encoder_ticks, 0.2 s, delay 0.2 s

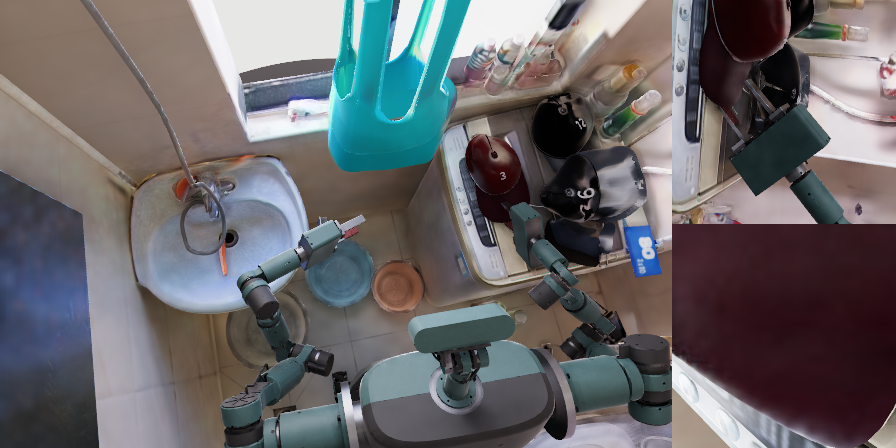R joints 141 -79 48 127 -6 -101 -60, 411 -321 887, 71 5 -70, -68 -19 -70, 55. L joints -131 -111 109 -138 -37 96 -65, 411 105 1051, 35 -91 -23, 11 -20 97, 60. Camera 158 193 2127, 24 -4 -97, -17 -99 0
3650,1145,2590,3492,1982,902,1366,55,560,784,3293,477,1629,3138,1306,60

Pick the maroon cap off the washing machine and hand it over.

3673,1139,2603,3457,2002,919,1363,55,560,784,3293,477,1629,3138,1306,59
